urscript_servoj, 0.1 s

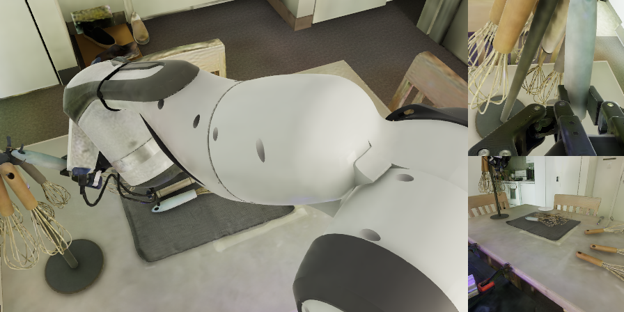R joints 28 -4 -2 -133 85 153 51, 541 315 337, 39 70 -59, 92 -27 29, 23. Camera -28 204 958, 59 -24 -77, -37 -93 0
servoj([0.4894, -0.0702, -0.0284, -2.3258, 1.4828, 2.6768, 0.8861])
rq_move(187)

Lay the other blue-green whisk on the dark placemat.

servoj([0.4928, -0.1732, 0.0025, -2.4073, 1.3411, 2.7859, 1.0488])
rq_move(255)
